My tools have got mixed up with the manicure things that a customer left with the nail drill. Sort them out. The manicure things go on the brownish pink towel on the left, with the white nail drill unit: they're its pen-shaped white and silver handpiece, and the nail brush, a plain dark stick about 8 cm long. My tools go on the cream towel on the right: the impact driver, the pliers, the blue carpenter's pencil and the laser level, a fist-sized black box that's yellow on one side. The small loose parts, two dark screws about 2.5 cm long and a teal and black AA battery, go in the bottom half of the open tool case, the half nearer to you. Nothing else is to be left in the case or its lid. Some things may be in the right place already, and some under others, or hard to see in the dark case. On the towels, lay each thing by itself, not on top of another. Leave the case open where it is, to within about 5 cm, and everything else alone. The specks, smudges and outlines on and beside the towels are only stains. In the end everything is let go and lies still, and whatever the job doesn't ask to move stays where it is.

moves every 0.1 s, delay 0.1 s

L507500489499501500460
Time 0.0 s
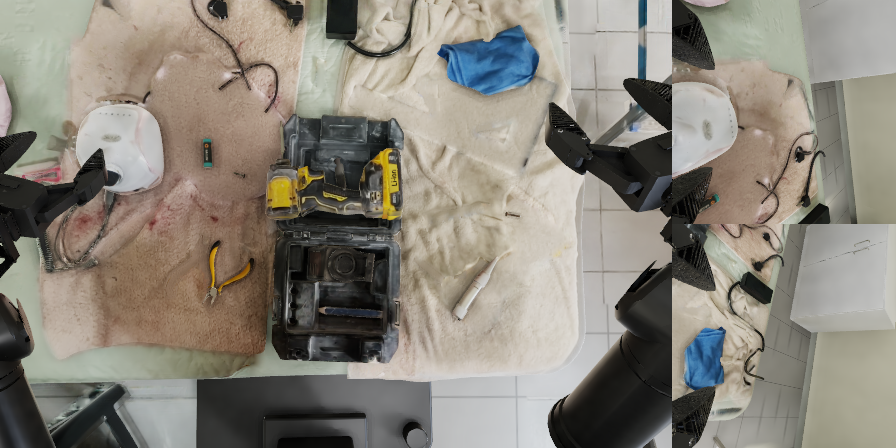C585 R577642300474555579595501531092e566639184 L411683294520562576597500475093e428639166

L515500477498502500460
L526502459496503501460
L533502447495504502468e492487450
L539502440493506502483e485481446
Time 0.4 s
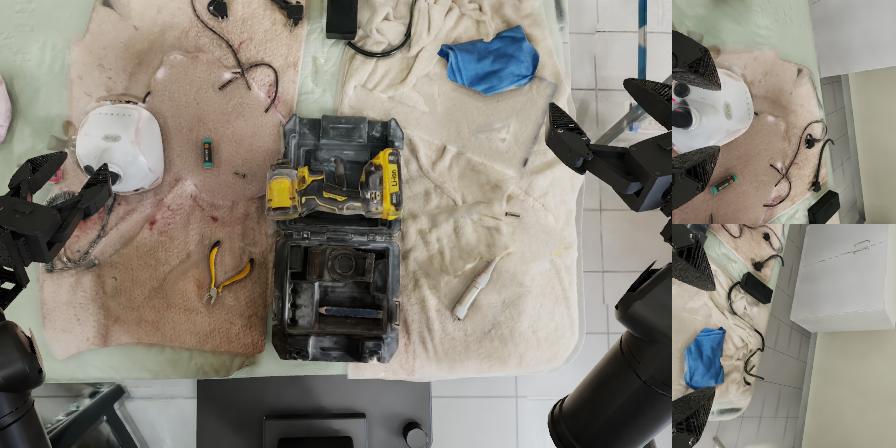C585 R577642300474555579595501531092e566639184 L418683282521565573596500473052e430638157

L539502437491508503491
L541502438492508503500
L540503438492507503500
L540510437492507503500e487468457
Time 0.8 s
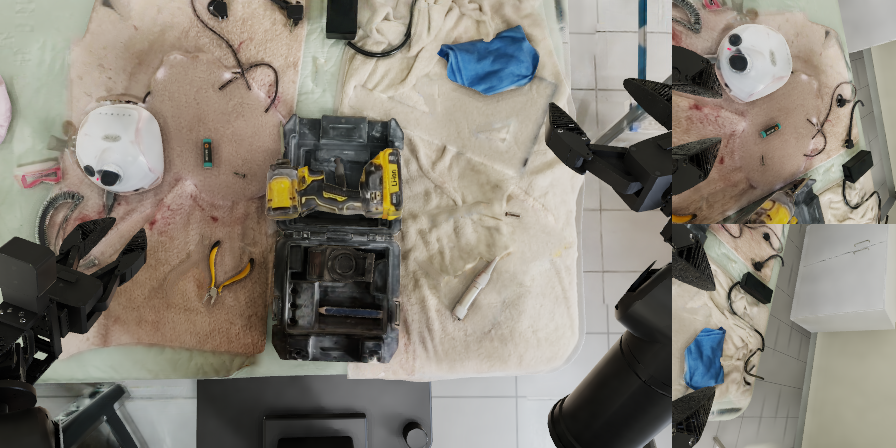C585 R577642300474555579595501531092e566639184 L433684258524573564593500464039e426629137

L540514439492508503500e484466461
L536527443492508502500
L533536451494506502500
L520539466494504502500
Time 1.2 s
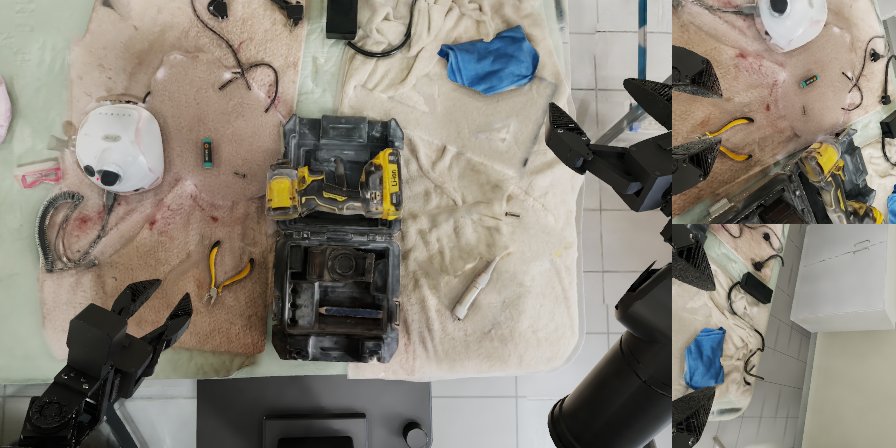C585 R577642300474555579595501531092e566639184 L448691236526580554589501455039e423619123

L512536481495503500500e487498503
L502519495e486501505
L499507498
hold
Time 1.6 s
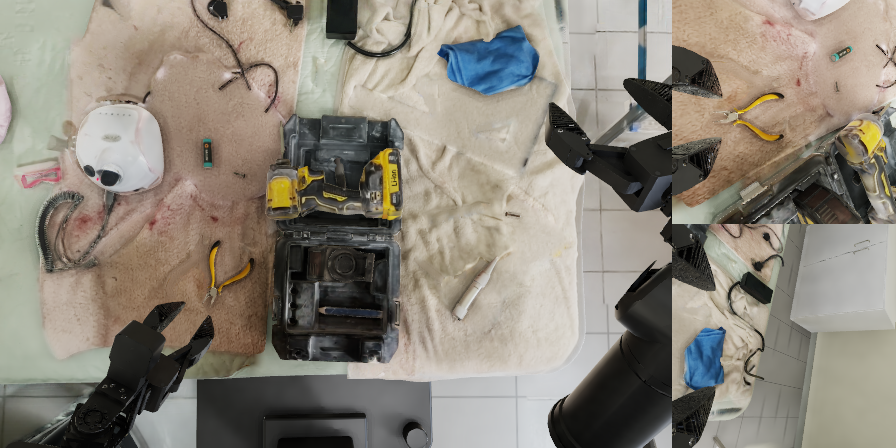C585 R577642300474555579595501531092e566639184 L452702229527583549588499452039e421617122

hold
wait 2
L505505510
L510510519
L508520517
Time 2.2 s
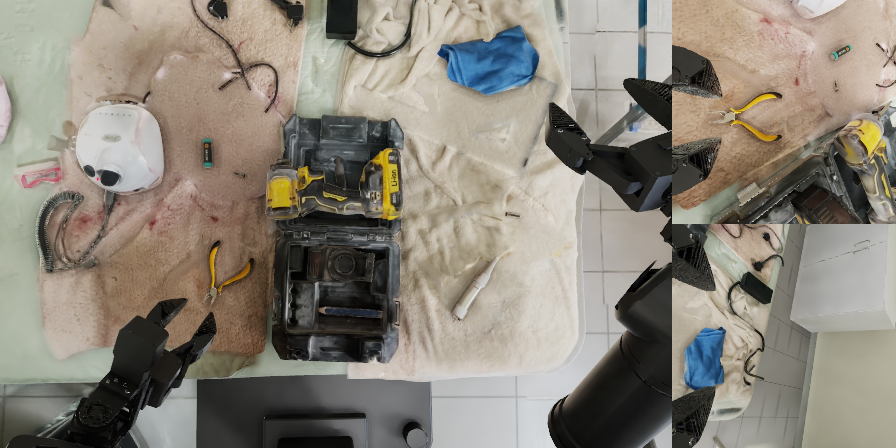C585 R577642300474555579595501531092e566639184 L453704231527583549588499452039e421618124

L505529510
L502530502e494507511
L502524500e491504509
L499517500
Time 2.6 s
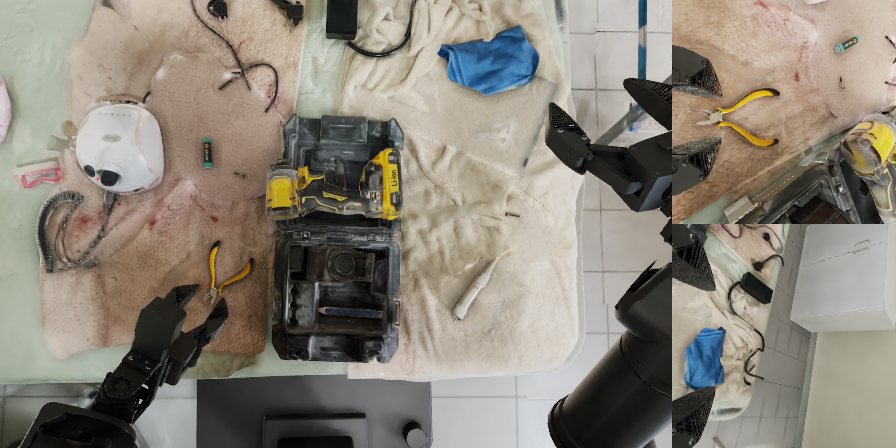C585 R577642300474555579595501531092e566639184 L455714235527582550588499453039e421623130

L500512499
L500505500500500500461
L501502500500500500462
L501500500500500500472e490499503
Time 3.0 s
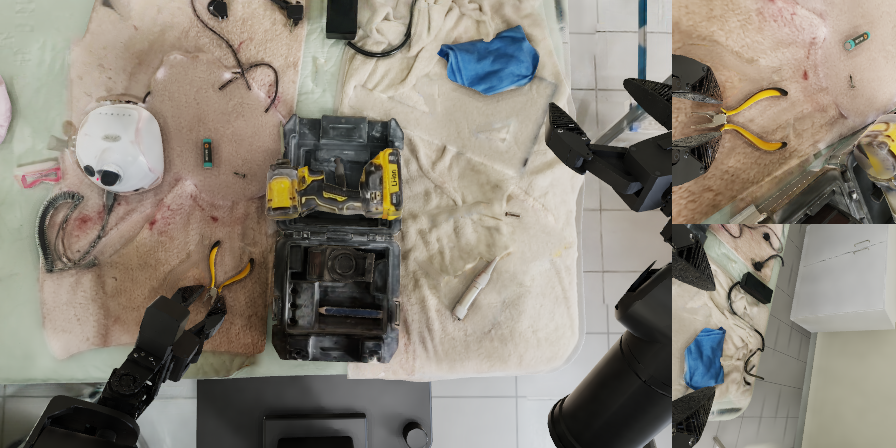C585 R577642300474555579595501531092e566639184 L454718235527583549588500452021e420624131

L501501499500500500487e489498503
L500492499500501501488
L500482499500500500488
L501474501
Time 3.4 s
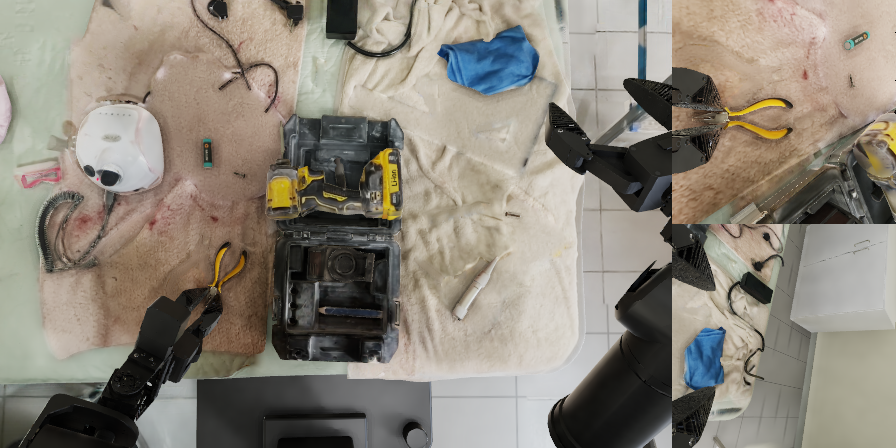C585 R577642300474555579595501531092e566639184 L455716234527583549588500452013e417623131

L500473501
L500483501
L501493501
hold
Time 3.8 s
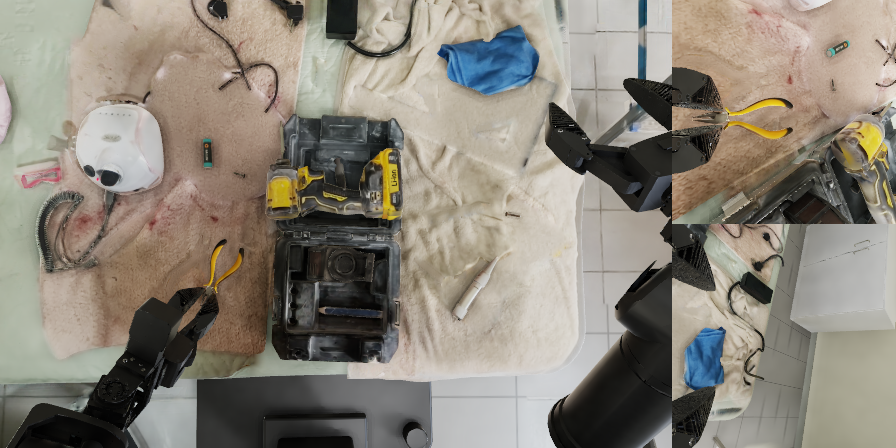C585 R577642300474555579595501531092e566639184 L455708235527582550588500453013e417622130

hold
hold
hold
hold
hold
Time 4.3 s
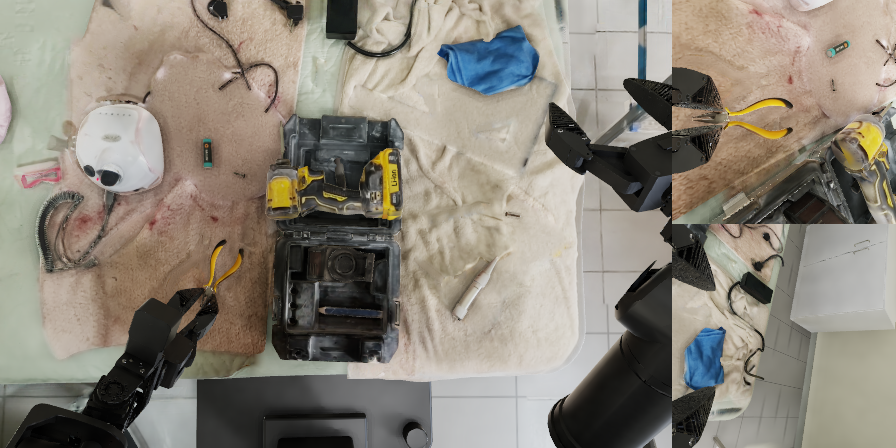C585 R577642300474555579595501531092e566639184 L455708235527582550588500453013e416622130

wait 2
L501486503500503500490
L502473507500505500490
L512454520501509500490
L520443528502513500490
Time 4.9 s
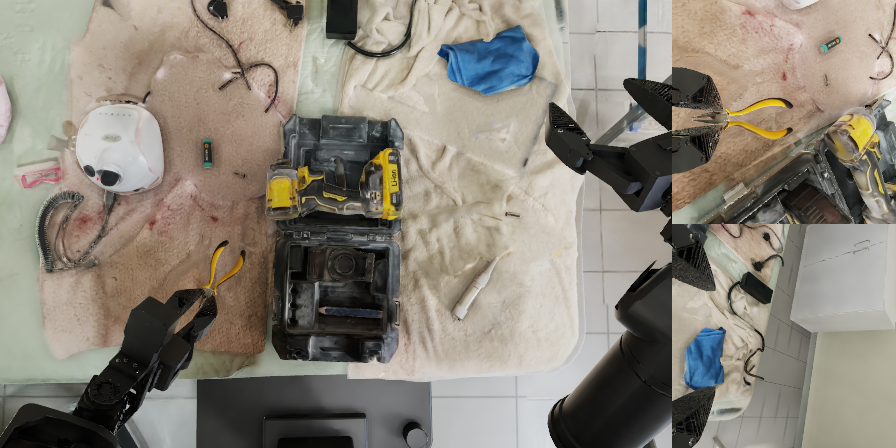C585 R577642300474555579595501531092e566639184 L456702235529584546585499448013e413622134

L538442536504517500490
L549450534503518500490
L551462529502517499490
L546473525503514499490
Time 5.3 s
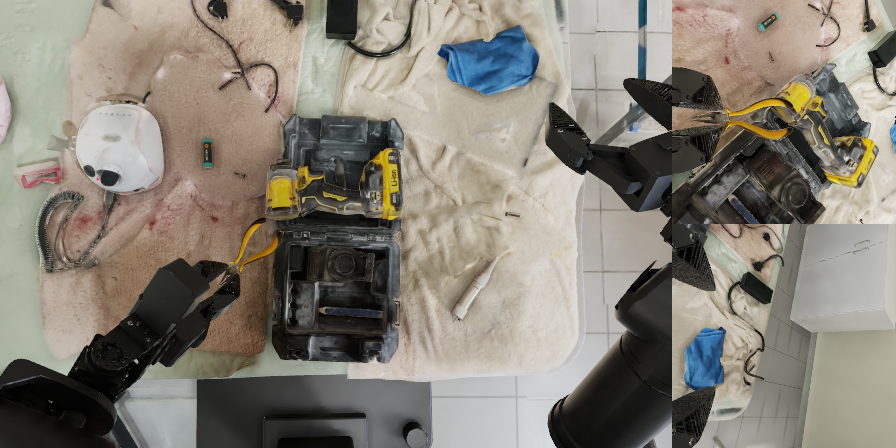C585 R577642300474555579595501531092e566639184 L471682245539583539572499430013e407630156

L537485518502511500490
L532490513501509500490
L542494514502511498490
L530496511501507499490
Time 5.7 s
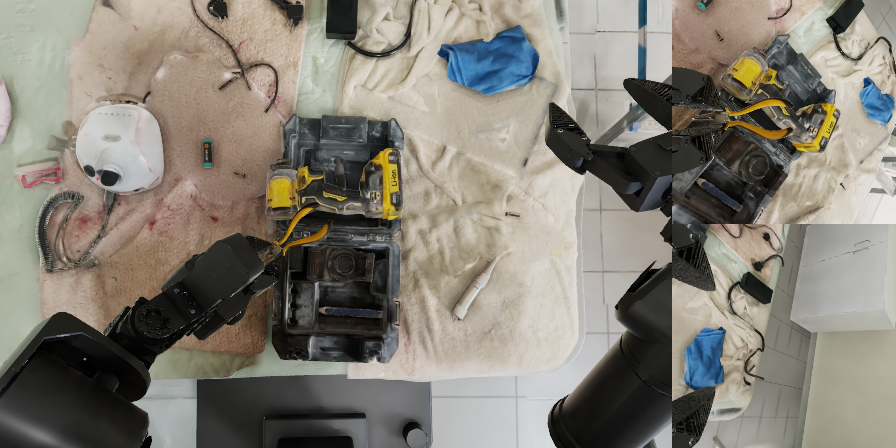C585 R577642300474555579595501531092e566639184 L486676252547582534559500419013e409634175

L513497506
L500499502498499503490e482486533
L525496509498505503490e491481565
L548492521500509503490e513482581
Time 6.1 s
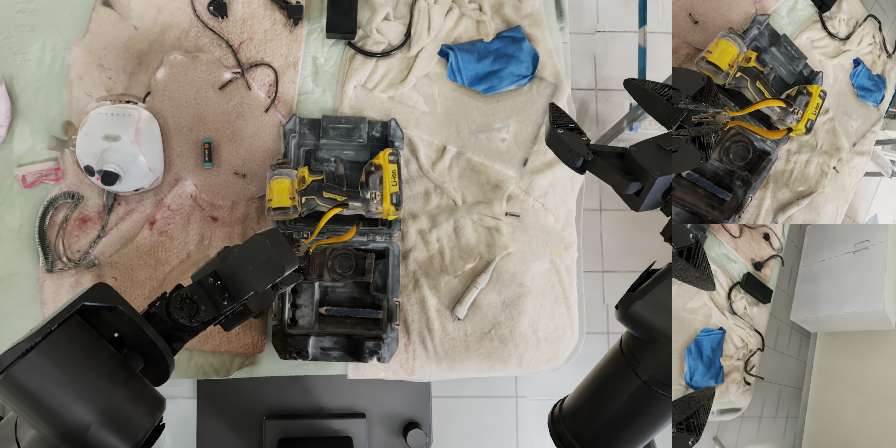C585 R577642300474555579595501531092e566639184 L494677252549582530554498416013e411633186

L571490528501513502490e534483587
L583496527501513501490e550485575
L577504521502510501490
L558513511501506501490
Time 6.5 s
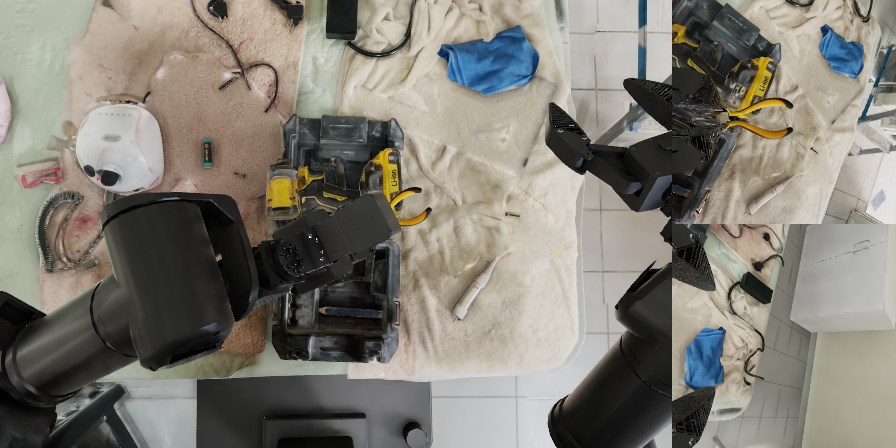C585 R577642300474555579595501531092e566639184 L520676260552582523542500409013e422628211

L548513506500504500490
L534515504
L528514503e517491515
L525518501500501500490e514491513
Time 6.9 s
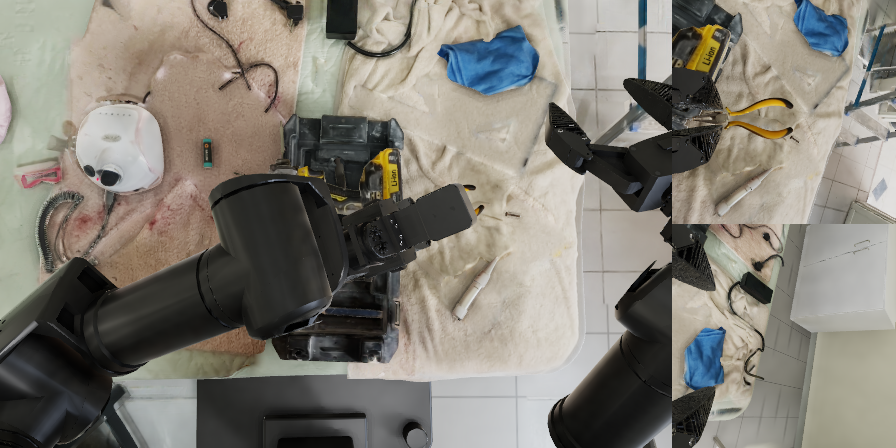C585 R577642300474555579595501531092e566639184 L539681262553582521537499407013e436626219

L524522502
L524536495500502501490
L525546490
L514551487
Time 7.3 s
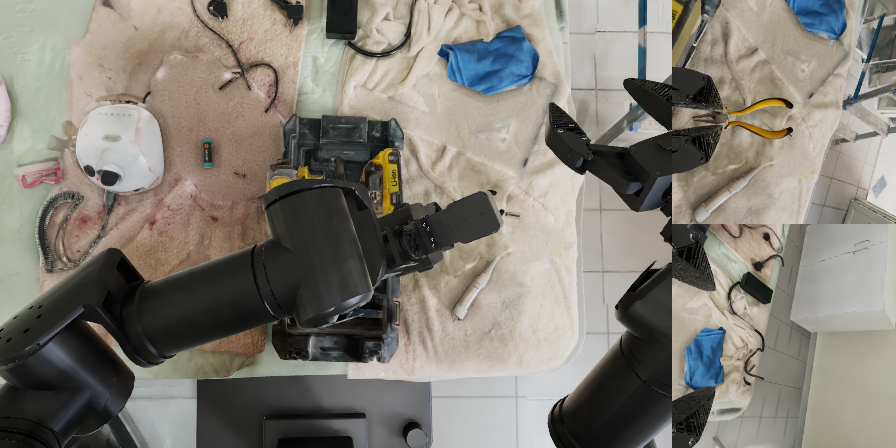C585 R577642300474555579595501531092e566639184 L549693261554582520536500407013e442625220

L507549484
L501543489
L499536493
L500525498
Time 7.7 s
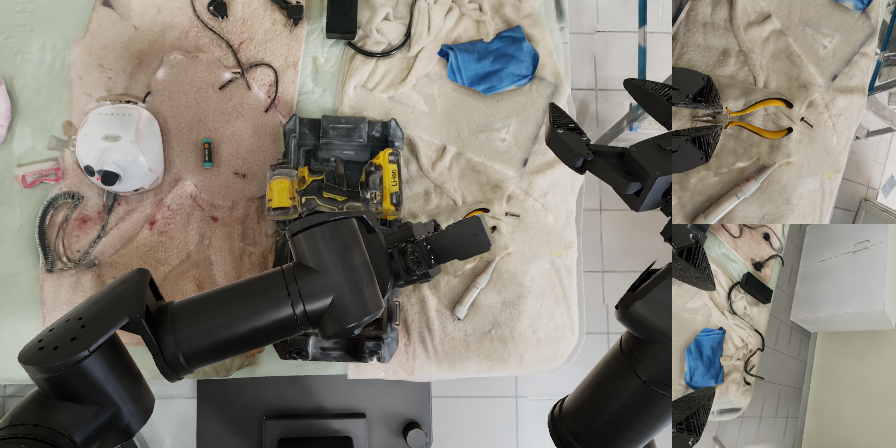C585 R577642300474555579595501531092e566639184 L552711257553582520535500406013e447628216

L500518499
L501508500
L500503500
hold
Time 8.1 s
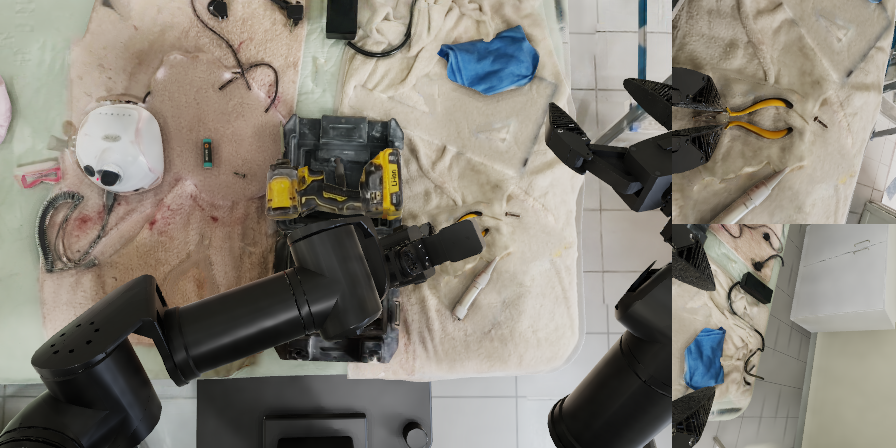C585 R577642300474555579595501531092e566639184 L551717256553583519535500406013e448628215

hold
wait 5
L501499500500501500520
L501499500500501500520
L500486502501500500517
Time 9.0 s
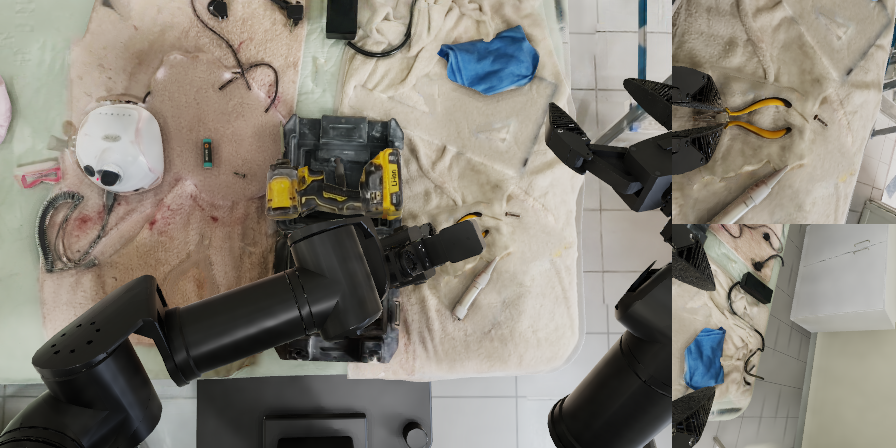C585 R577642300474555579595501531092e567639183 L552717256553583519535499406020e448628215

Re511498496 L499473502501500500507
R496500487500504500460e505501485 L498451502500499499500
R493501474499507499460 L494437503
R484506462499511500460 L481433506501497499500
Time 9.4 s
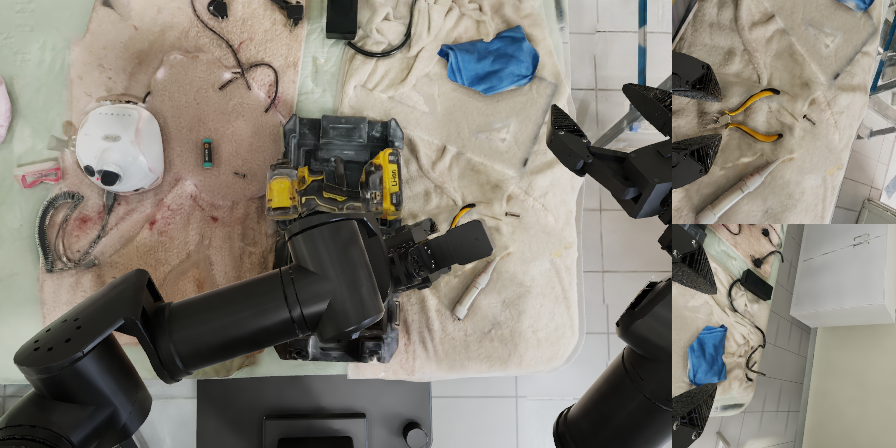C585 R577642296478556580596501526078e567639179 L550704255552583519535500407032e444628217

R482509455499515500471 L466438507501496499500
R482511461498513501485 L450452506500495499500
R485510472498509501493 L441461506501494499500
R490509478499507501500 L433472506501493499500e446496490
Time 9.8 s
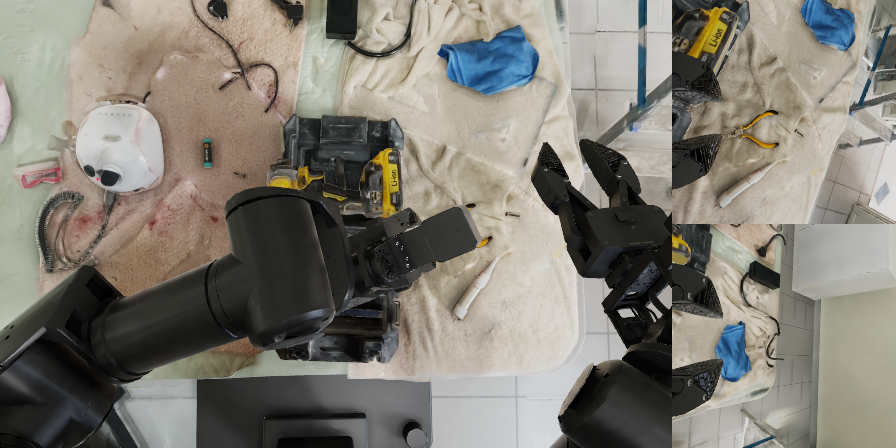C585 R572645282494557582600500507041e557639164 L535682257551583523541500409032e433627216

R492510478499506501500 L432478506500493499500e441491489
R496512477498508500500 L426486508501491501500
R495514477498508500500 L426489507501491501500
R493520471498510500500 L426494503500490500500e436477474
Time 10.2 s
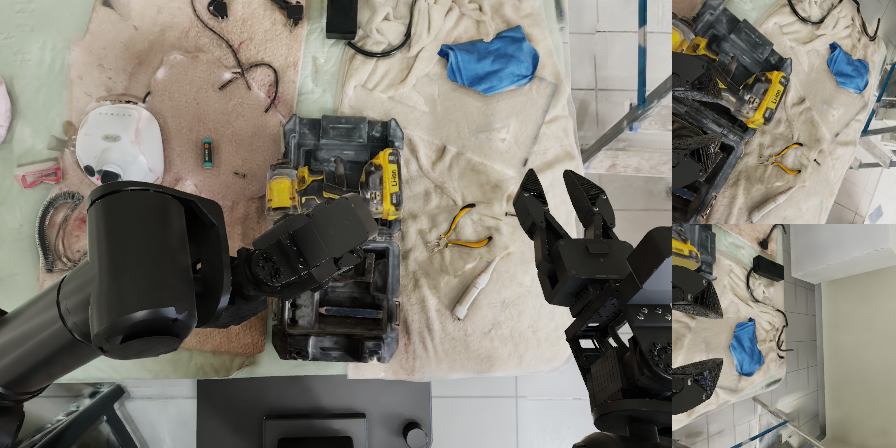C585 R569648275502557582600501497040e557637152 L511674259549582528549500413032e414626211

R492527464497513500500 L426495505500489500500e435468472
R488539457496514501500 L423500504500489502500
R486546454495514501500 L425500504500488501500
R485556450494514502500 L425501502500487501500
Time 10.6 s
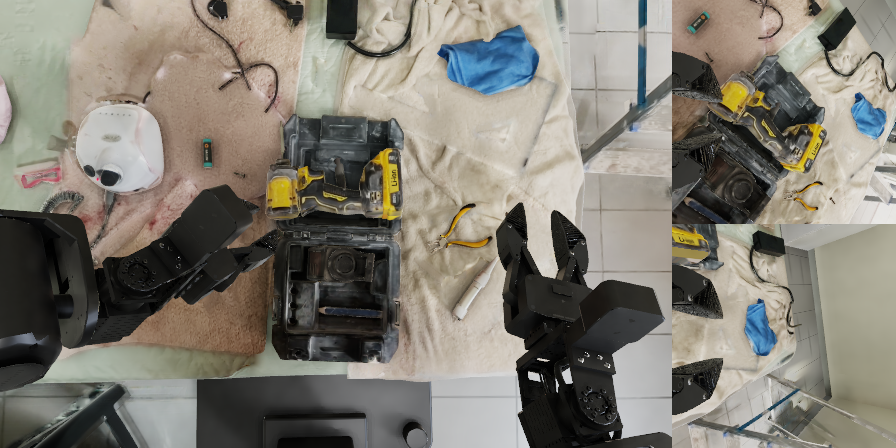C585 R568657262521556580597500475040e556624129 L478671262544582536564499423032e387612197

R485557452495514503500e501468468 L424502501500487502500
R487564450494514503500e503477479 L426502500499488502500
R489566451495513502500 L427502500499488502500
R492566452495512502500 L434503500499489502500e478419494
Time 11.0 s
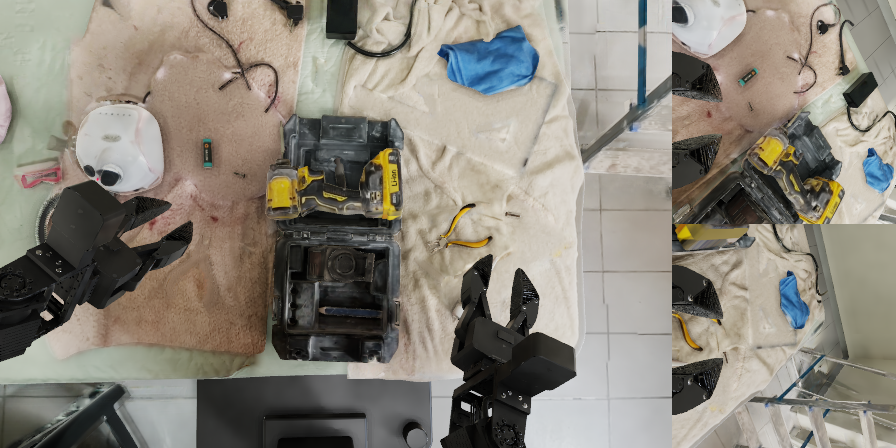C585 R565677245537558573589501454040e555613117 L450671264537581545577499436032e371590184

R494564454495512502500e503502502 L443505498498492502500e492405521
R497540471496506501500e513505504 L464506495498496503500e500439520
R497528483497503501500 L460508495497497503500
R501526487499505501500 L449504499499493500500
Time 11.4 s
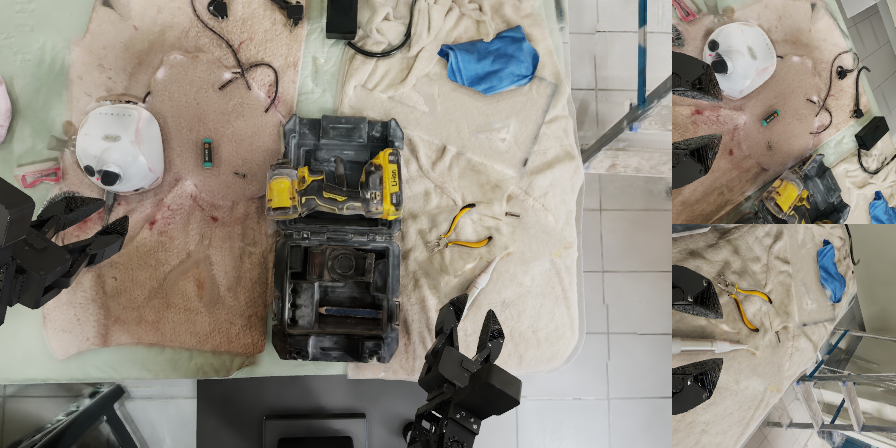C585 R563696232544561566583500444040e556613117 L431671265532582548584499445032e366561187

R499522487498504501500e513508507 L444511501499493503500
R500509493e525507507 L460517497498494502500
R500503499 L481510499499497500500
R500504497 L495504499
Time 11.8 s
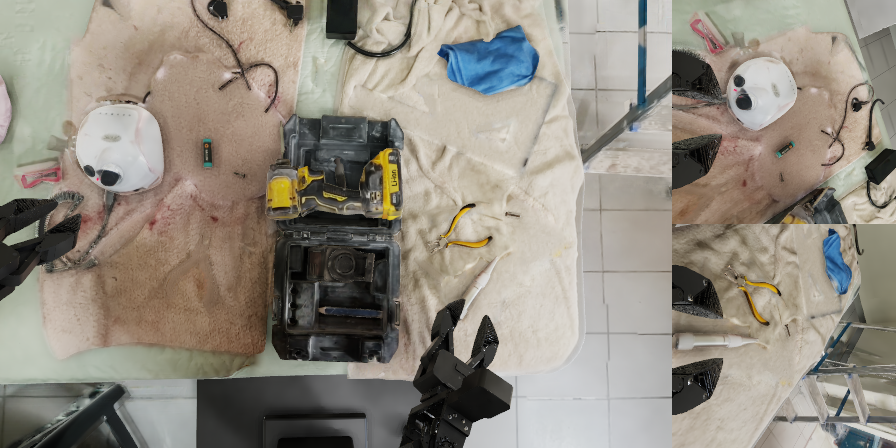C585 R563701229546561565581500442040e559615119 L414675265527583550588500452032e367553188

R501504496
R502503496
R501502497
R501501499
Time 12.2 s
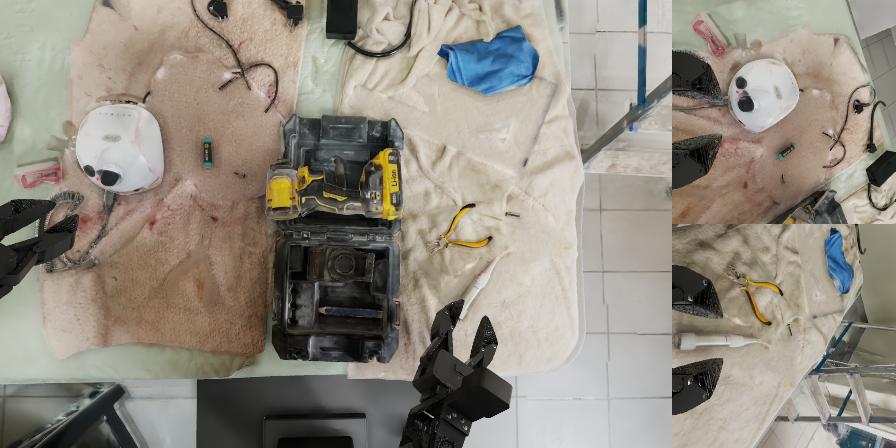C585 R563702229546562564581500441040e560616119 L413675265527582550588500453032e367553188

R500501499
hold
hold
R507503509
R515506519
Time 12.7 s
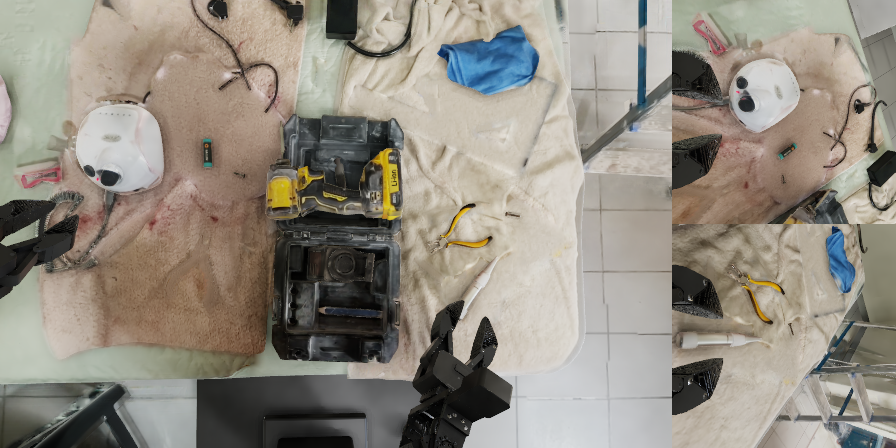C585 R563703229546562563581500441040e561616120 L413675265527583549588500453032e367553188

R515516519e519517520
R511526514e519518523
R504528507
R500523503
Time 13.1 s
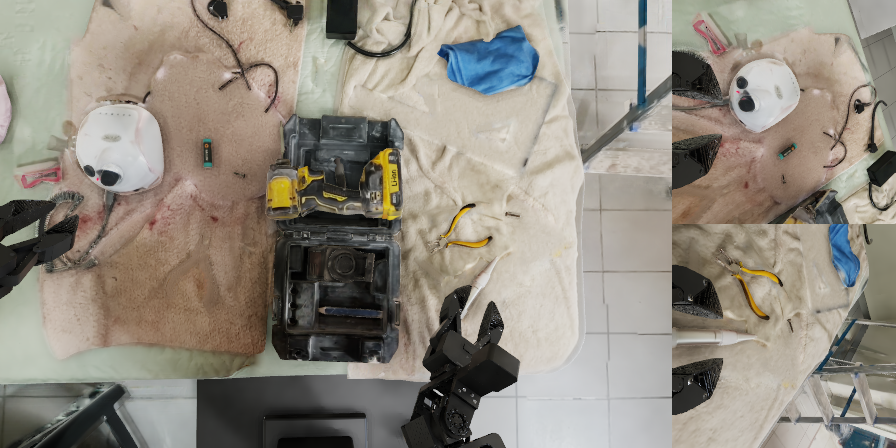C585 R569710235547562563580500441040e566622126 L413675265527583549588499452032e367553188

R499518500e510508513
R499512500e516507513
R499505502500498500460
R498502501500499500460
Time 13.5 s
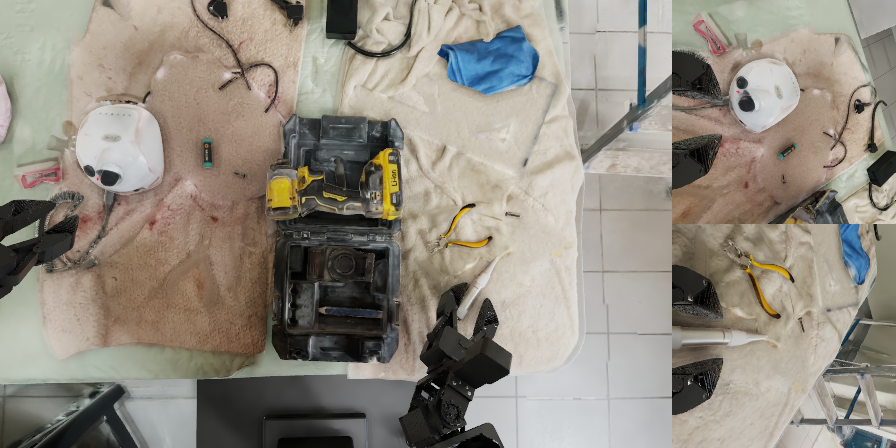C585 R569716235546562563581500441035e569625131 L413675265527583549588499452032e367553188

R499501500500500500470
R499501500500500500483e514502509
R499492500500500500483e520499506
R499483501500499500483
